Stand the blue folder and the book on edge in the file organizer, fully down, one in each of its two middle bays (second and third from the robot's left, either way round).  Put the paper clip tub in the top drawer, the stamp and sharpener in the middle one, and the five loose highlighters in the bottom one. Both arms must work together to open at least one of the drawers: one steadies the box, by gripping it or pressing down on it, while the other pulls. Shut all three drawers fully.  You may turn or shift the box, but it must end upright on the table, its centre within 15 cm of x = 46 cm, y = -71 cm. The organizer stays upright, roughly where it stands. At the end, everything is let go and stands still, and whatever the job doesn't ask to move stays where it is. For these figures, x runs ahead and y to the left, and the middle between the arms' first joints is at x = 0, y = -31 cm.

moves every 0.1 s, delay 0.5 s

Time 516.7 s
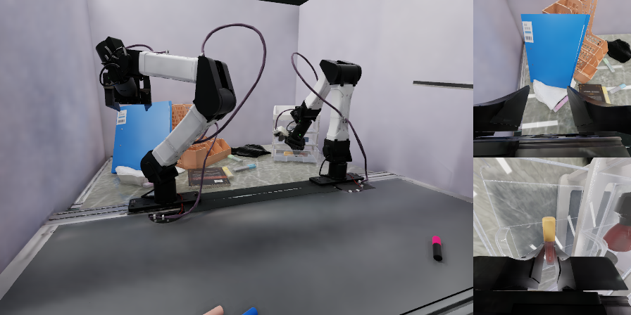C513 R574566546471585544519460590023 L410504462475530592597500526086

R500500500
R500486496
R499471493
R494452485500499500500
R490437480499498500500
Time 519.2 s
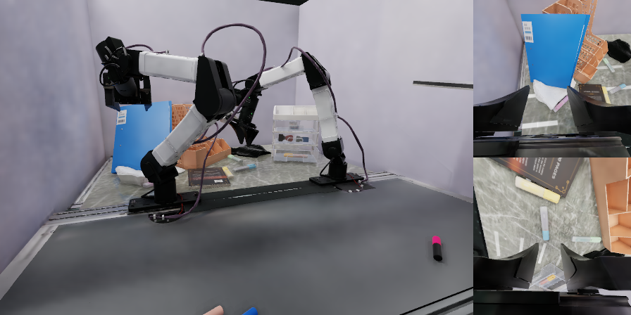C513 R507546503468593483441494581051 L410504462475530592597500526086

R504510492495498498500
R503508494496499498500
R501505497
R502502498
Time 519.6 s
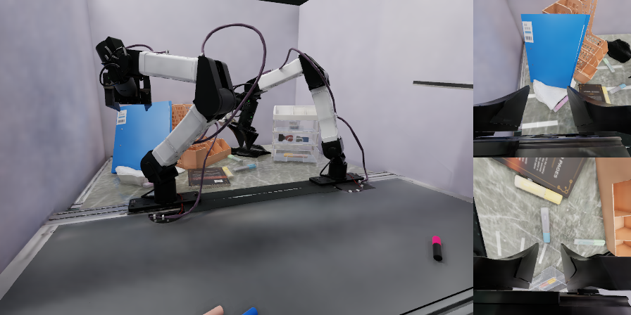C513 R507549502468593482441495580051 L410504462475530592597500526086

R502500499
R502500500
hold
hold
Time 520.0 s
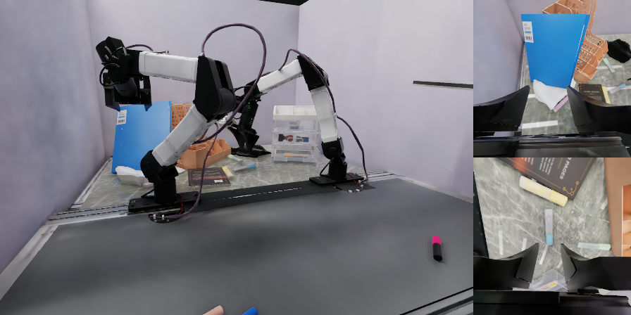C513 R507551500469593478440499580051 L410504462475530592597500526086

hold
R500515498
R498529497
R497540497
R492541500502501501500
R488534502503501503500
R486527504504501504500
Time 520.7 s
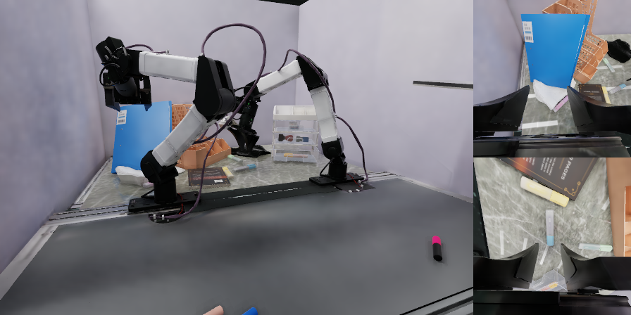C513 R507552500470593477439500580051 L410504462475530592597500526086

R487519506504501504500
R489516506503502504500
R491510505503502503500
R492506504503502502500
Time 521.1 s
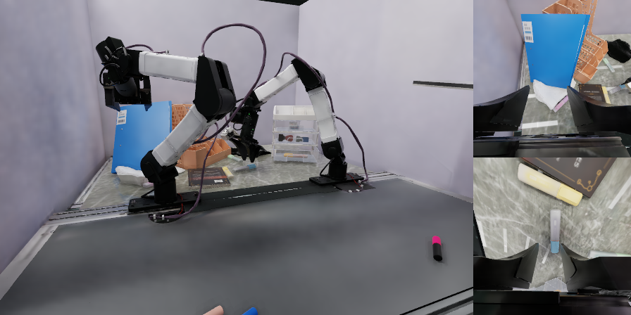C513 R510564498474593475439505579051 L410504462475530592597500526086

R493502504502502502500
R494501503502502501500
R495501503
R495501502
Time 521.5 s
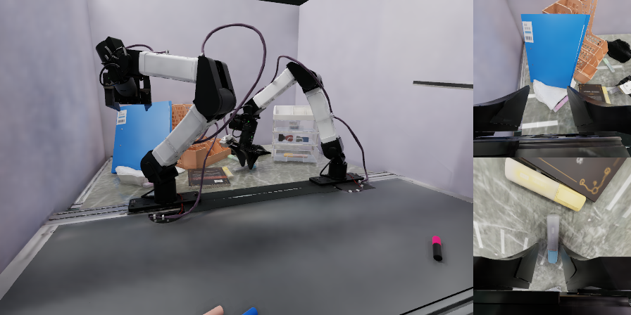C513 R509570498472593476439502579051 L410504462475530592597500526086

R496500502
R496499503
R497499503
R497499503502500501460
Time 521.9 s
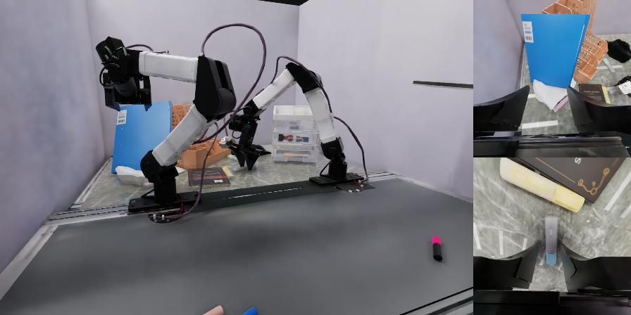C513 R508571498471593476439501579051 L410504462475530592597500526086

R497499503502500501460
R498499502502500500460
R499499502501500500479
R500499502501500500479
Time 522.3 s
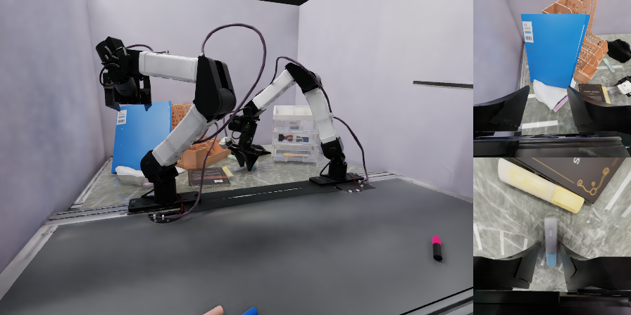C513 R508571498471593476440502580051 L410504462475530592597500526086

R500499502501501500479
R500499502
R500499502
R500499502
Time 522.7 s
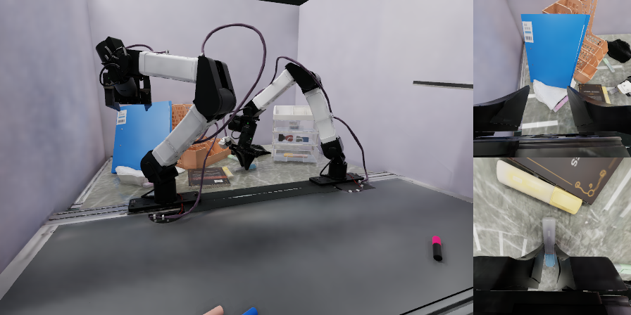C513 R507571498470593477439500580022 L410504462475530592597500526086

R500499502
hold
hold
hold
R501488500
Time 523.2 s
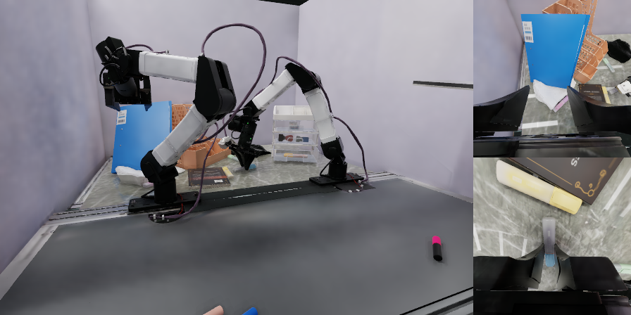C513 R507571499470593477440500580022 L410504462475530592597500526086

R502477499
R506458499
R508440498
R520436505502505503490
R533441513504510504490
R554459523506517503490
R569476531506523501490
R575488534507526500490
R571490536508526501490
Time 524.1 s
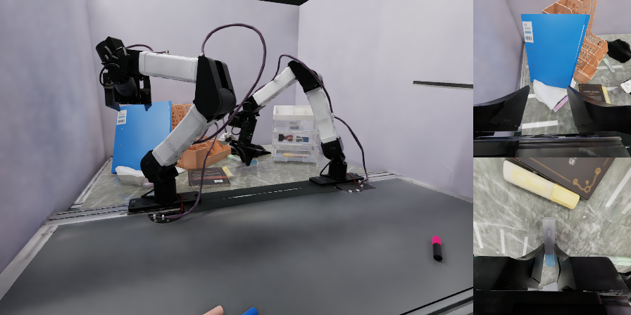C513 R508564499472594479440500580022 L410504462475530592597500526086

R565488538510525503490
R563487540512525504490
R563487540512524505490
R563487540513524504490
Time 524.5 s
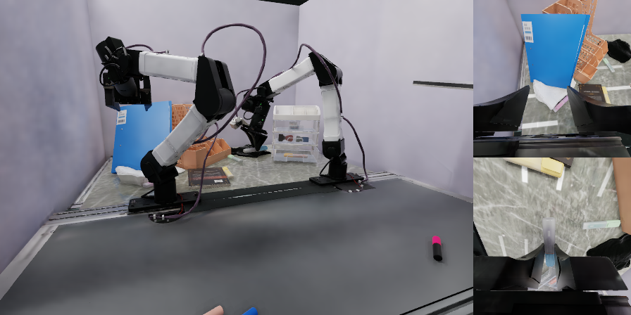C513 R522551508466594492455491589022 L410504462475530592597500526086

R563487540513523504490
R562487541513522504490
R550495535512517503490
R538502529510511503490
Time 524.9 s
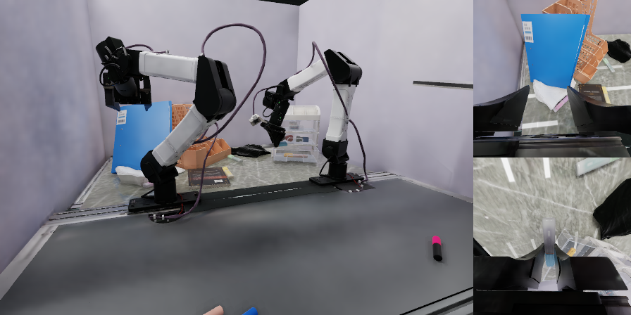C513 R544549520466593511483483597022 L410504462475530592597500526086

R518514520508504502490
R506521515506499502490
R500532515505497502490
R499540516503497501490
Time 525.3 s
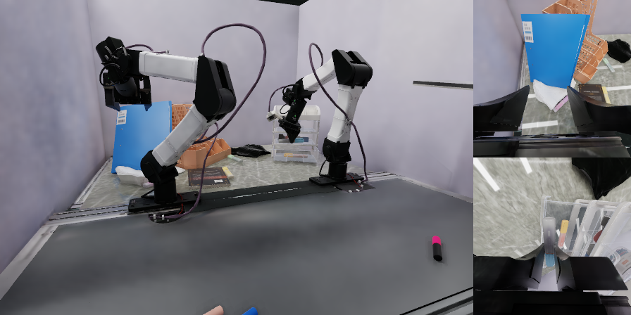C513 R566546532470590530513472595022 L410504462475530592597500526086

R499540516503497501490
R498534516504497502490
R498522515505496502490
R498515514506497503490
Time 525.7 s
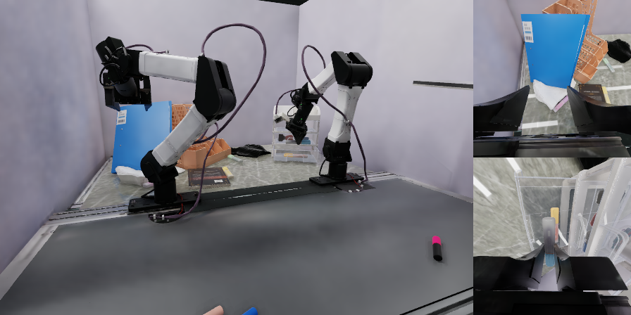C513 R573550537472588538522467592022 L410504462475530592597500526086

R498508511505496502490
R498505507503497502490
R497503504502496502490
R498502502501497502490
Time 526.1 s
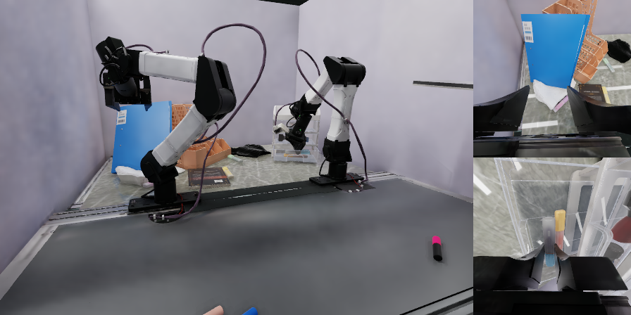C513 R574563539473589536521469593022 L410504462475530592597500526086

R498502501501497502490
R498502501501497502490
R498503500501497502490
R497503499500497502490
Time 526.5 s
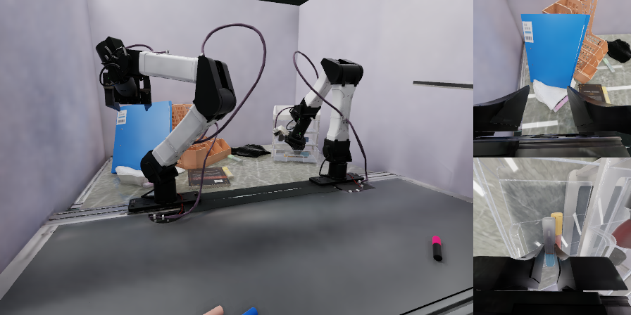C513 R574565542473588539521466592022 L410504462475530592597500526086

R497502498
R498501499
hold
hold
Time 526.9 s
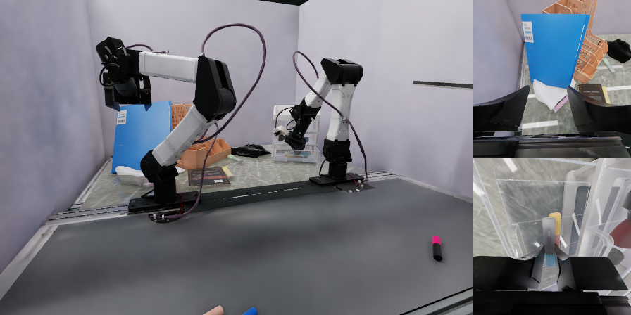C513 R574565543472587540521465591022 L410504462475530592597500526086

hold
hold
R500500499500501500514
R500499500500501500512
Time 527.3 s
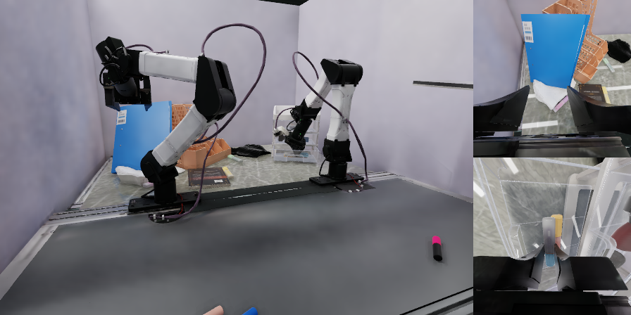C513 R573566542470587539519465592022 L410504462475530592597500526086

R500499500500501500512
R500499500
R500485497
R499472494
R494451490499502500500
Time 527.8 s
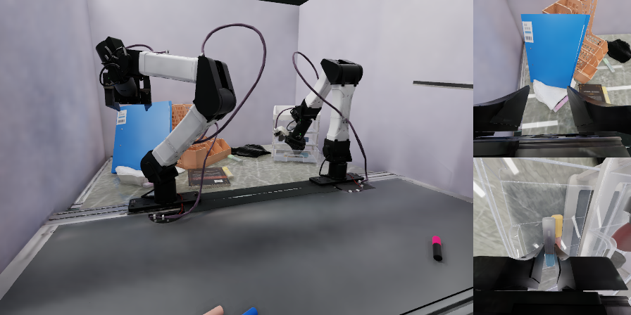C513 R573566542470587539519465592028 L410504462475530592597500526086

R488432490500503501500
R466438495498510503500
R449457494494516504500
R436482493488523504507
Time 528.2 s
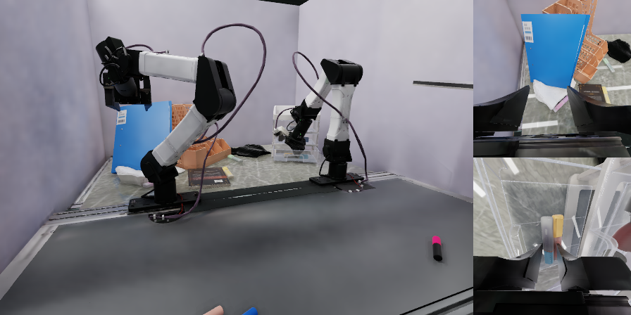C513 R573566542470587538519466592034 L410504462475530592597500526086

R433495496485529504507
R433496501486534504508
R433492505488536505500
R432488506490536506506
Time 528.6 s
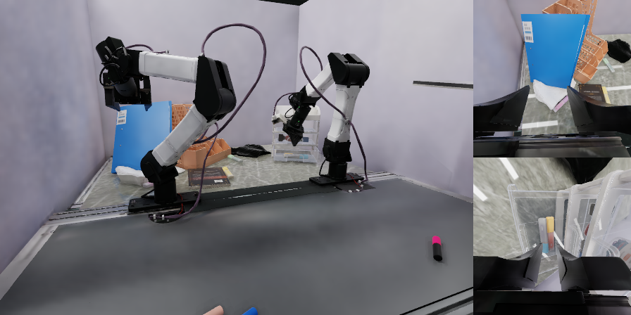C513 R567549542467585541521464591034 L410504462475530592597500526086

R431488506490536506500
R431490505489535505506
R431491503489534504500
R435494501489533504506
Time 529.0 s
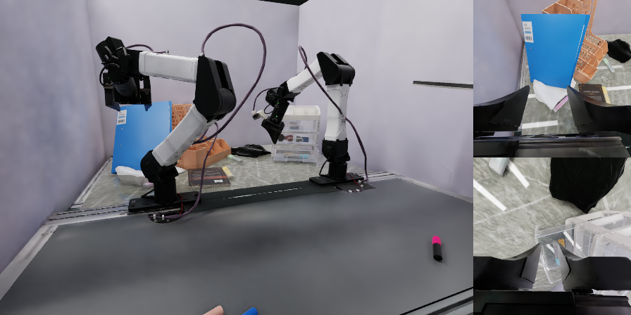C513 R543547541470589535537478590042 L410504462475530592597500526086

R441497499489532503500
R463513496491525500500
R482529495494519498500
R502527493496513496500
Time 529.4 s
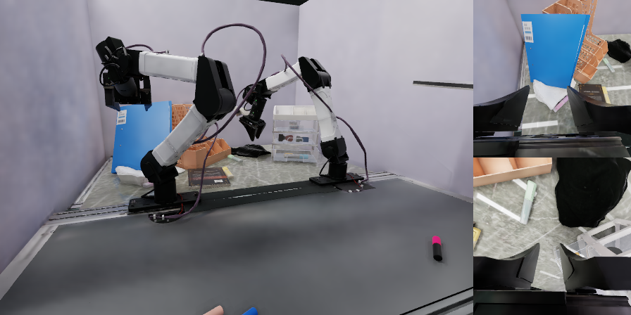C513 R518545544472590533561490578048 L410504462475530592597500526086

R506516497499509496500
R502504502502506498500
R500500504503504499500
R500500503503503498500
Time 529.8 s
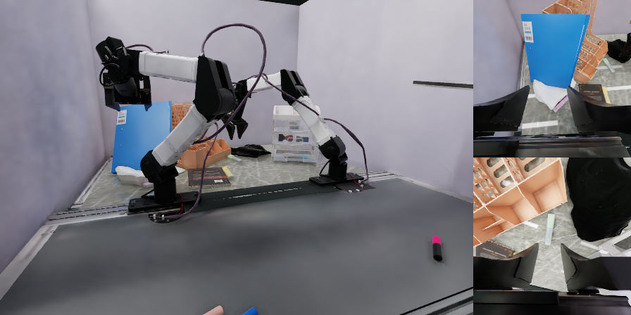C513 R497546546473591531578502563052 L410504462475530592597500526086

R501501503503503498500
R501501502502502498500
hold
hold
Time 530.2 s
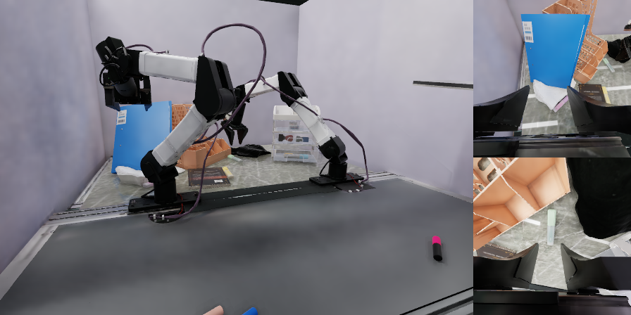C513 R498551544477593528582503557052 L410504462475530592597500526086

hold
hold
hold
hold
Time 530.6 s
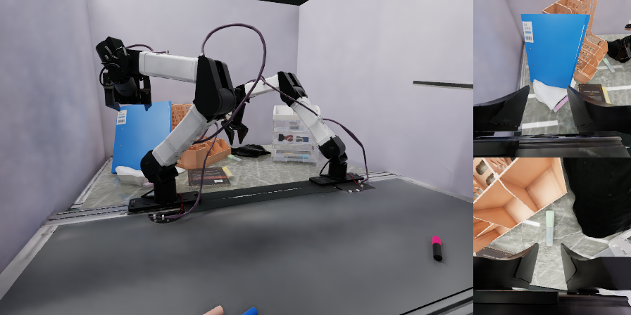C513 R498551544479593531583501555052 L410504462475530592597500526086

R500498500
R499513500500501500500
R498528500500503500500
R498540500500504500500
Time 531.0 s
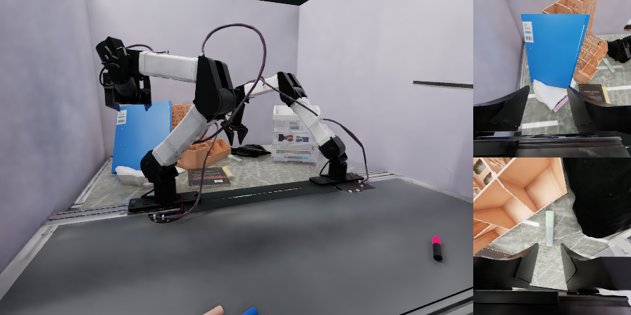C513 R498552544480593531584500555052 L410504462475530592597500526086

R498546499500504500500
R497540501
R496532503502502502500
R495522504502501502500
R496518504502501502500
R497513503
R500510500
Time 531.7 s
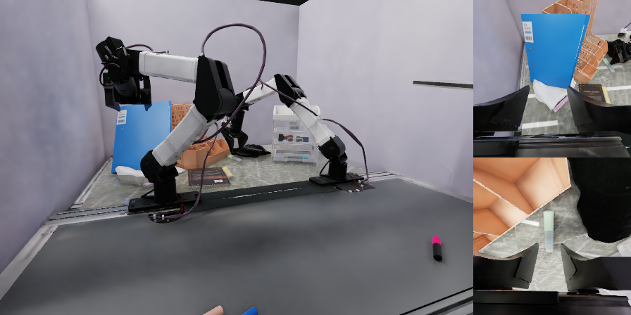C513 R499563543482594530585499553052 L410504462475530592597500526086

R501506500
R502505499
R502505498
R502505498
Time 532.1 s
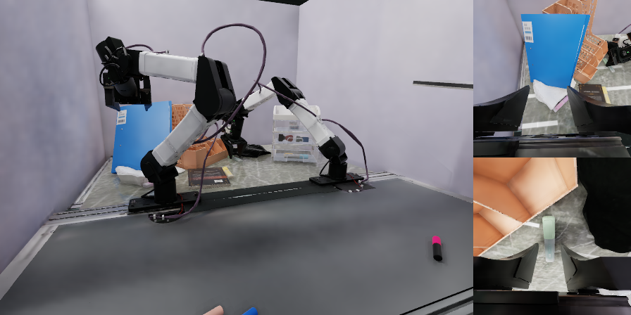C513 R498569544481593532586500552052 L410504462475530592597500526086

R502504498
R501501499
hold
hold
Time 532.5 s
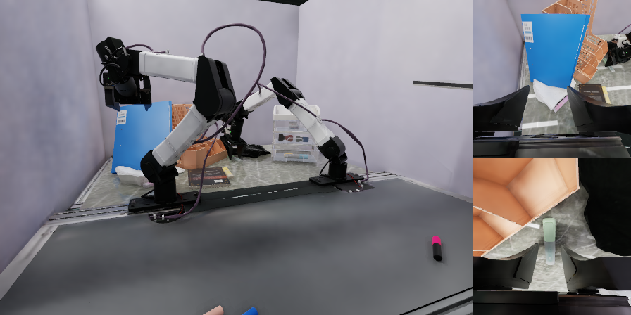C513 R497570545480593532586500552052 L410504462475530592597500526086

R500500500500500500460
R500499500500500500460
R500499500500500500460
R500499500500500500479
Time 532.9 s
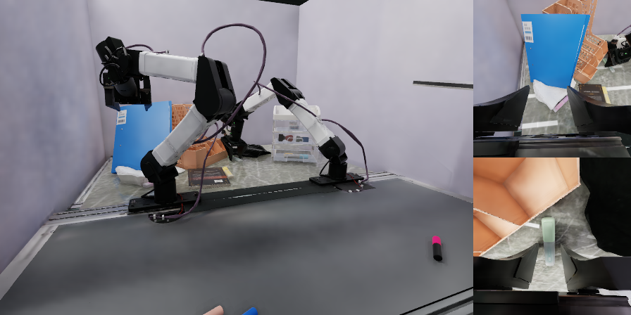C513 R498571544481593532586500551052 L410504462475530592597500526086

R500499500500500500479
R500500500500500500479
hold
hold
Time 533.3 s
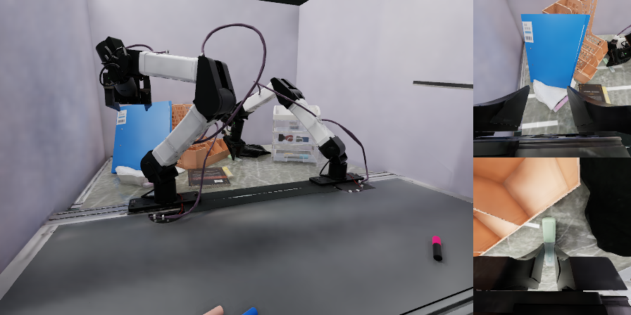C513 R498571544481593532586500551022 L410504462475530592597500526086

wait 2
R501489499
R502478498
R505459496
R507440495
R521433494503496501490
R534430495505493502490
R555440493507488501490
R570456493507483499490
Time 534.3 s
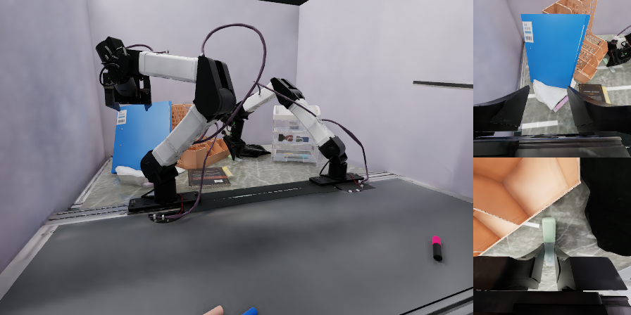C513 R498571544482593531586499551022 L410504462475530592597500526086

R578471496508477498490
R575477499509472498490
R569477500511467499490
R564475500512464499490
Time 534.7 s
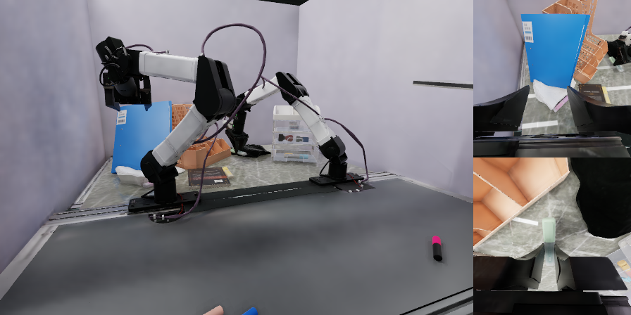C513 R503560541483594531584498554022 L410504462475530592597500526086

R564475499513462499490
R564476498513461498490
R566479497512461497490
R565480496512460497490
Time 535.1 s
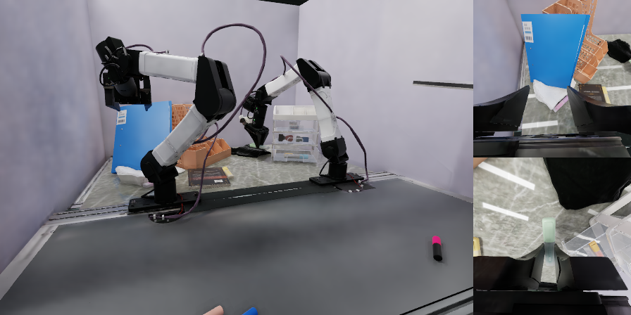C513 R530554537485594531575491565022 L410504462475530592597500526086

R552489497510464497490
R539498496507468498490
R517512498504475499490
R503522500502481501490
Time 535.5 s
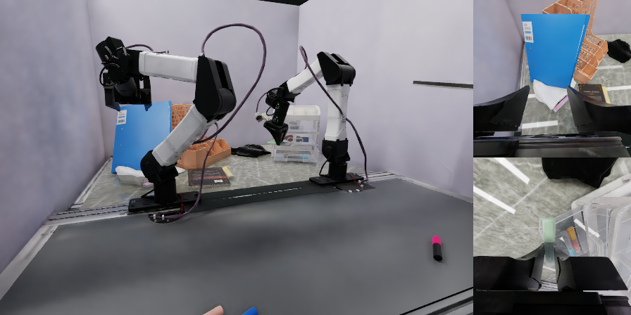C513 R553549535479592534554482582022 L410504462475530592597500526086

R495531505502487503490
R494536511503491504490
R494536514503494504490
R495532515503495505490
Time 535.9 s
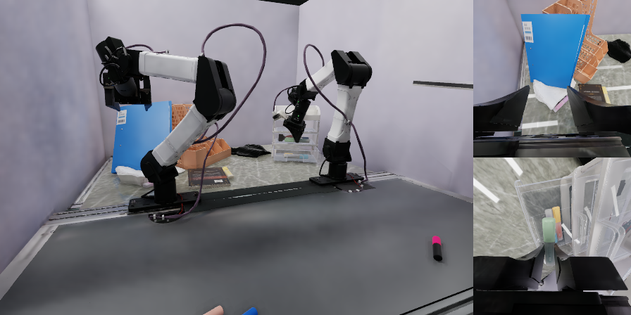C513 R572547535476590536532473591022 L410504462475530592597500526086

R494520515505496505490
R494513514505496505490
R494507509503496505490
R494504506502496505490
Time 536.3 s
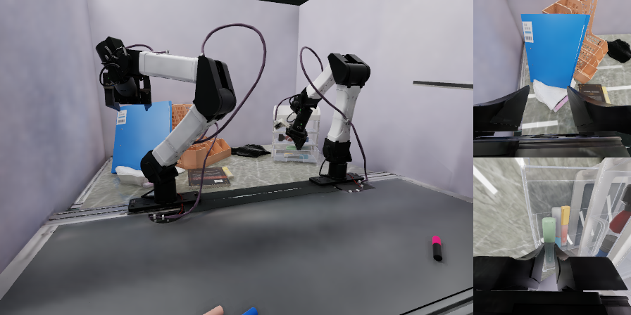C513 R574558534474591531522474594022 L410504462475530592597500526086

R495501503501497504490
R495501502501497504490
R495501501500497504490
R496501500500497504490
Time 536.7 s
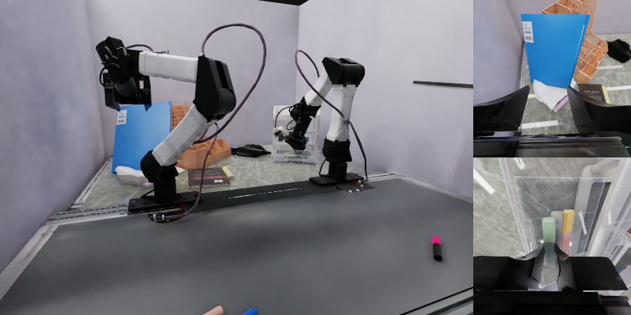C513 R574565537474591533521472594022 L410504462475530592597500526086

R496501500500497503490
R497501499499497502490
R497501499
R498501499
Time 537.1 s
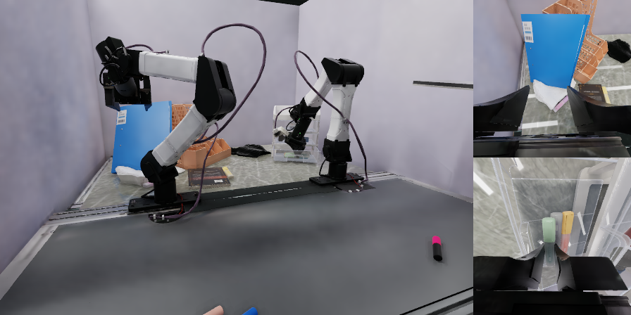C513 R573566538473590534521471593022 L410504462475530592597500526086

R499501499
hold
hold
R499501499
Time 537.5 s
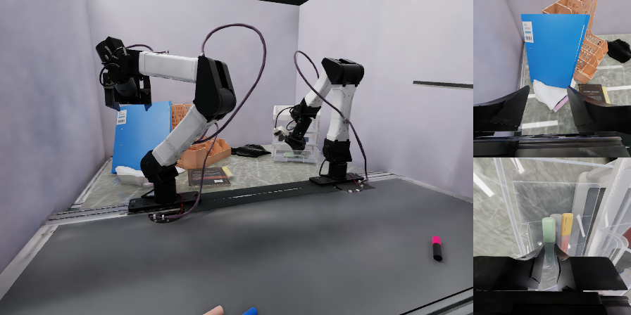C513 R573566538470589534520471593022 L410504462475530592597500526086

R499501498499501501514
R499500499499501501513
R499500499499501501512
R501500499
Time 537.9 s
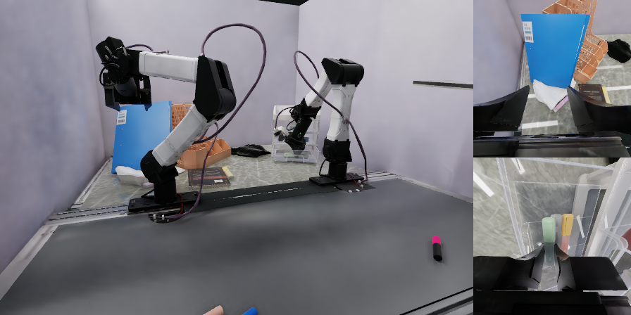C513 R572566538470589534519471594022 L410504462475530592597500526086

R500483495
R500466492
R493447485499503500500
R488431481501506501500
R467441471501514503500
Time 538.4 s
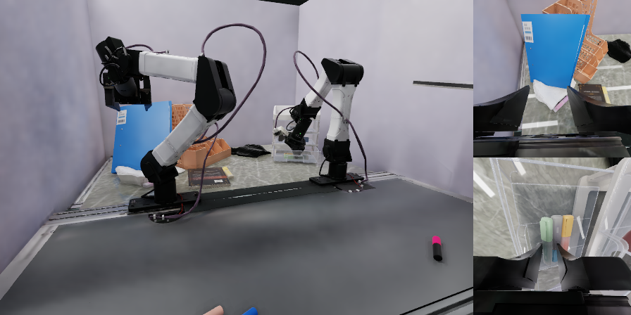C513 R572566538469589534519471594034 L410504462475530592597500526086

R454461460498522503500
R446482451494530503500
R447489452494537503500
R448486458496542503500
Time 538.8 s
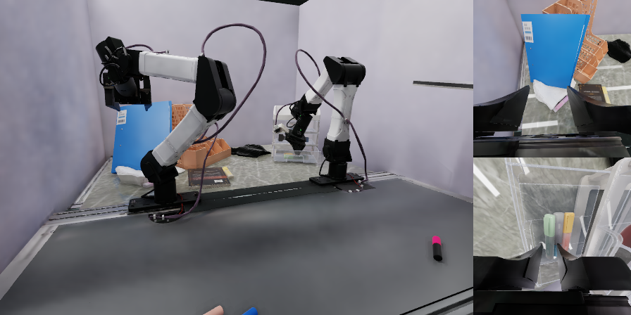C513 R571560536468590530520475595034 L410504462475530592597500526086

R446483463499544504500
R443483467500545505505
R443486466500546505505
R443486466500546505505
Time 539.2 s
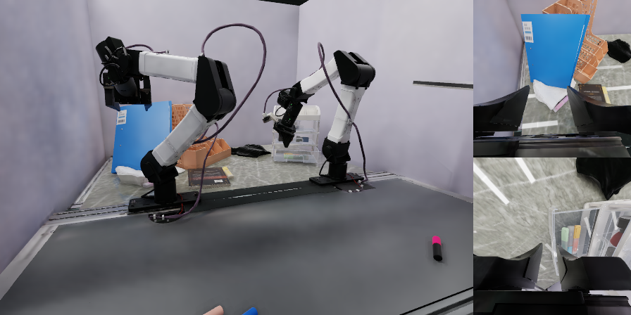C513 R554550522467590528528481594034 L410504462475530592597500526086

R441485466501545506500
R441484466501544506500
R441484466502543506500
R444487467502542506500
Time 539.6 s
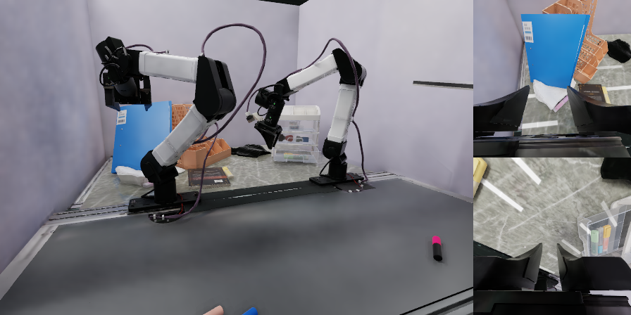C513 R534548505474592528553489584037 L410504462475530592597500526086

R447490469502540505500
R466507481504532504500
R482522493505524502500
R498519505507516501500
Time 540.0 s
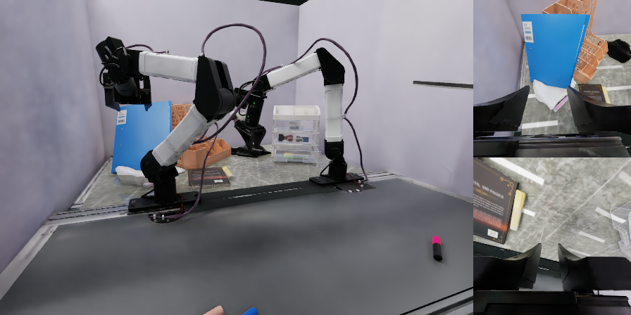C513 R513547490482594529578496563039 L410504462475530592597500526086

R501509510508510501500
R499500513509507502500
R498495514509505503500
R500495514510504502500
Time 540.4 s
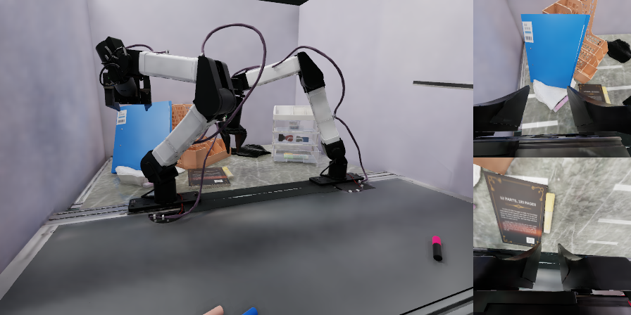C513 R496548477487595528593501537039 L410504462475530592597500526086

R500495513509503501500
R501496512509502501500
R501495510507501501500
R501496507505501501500
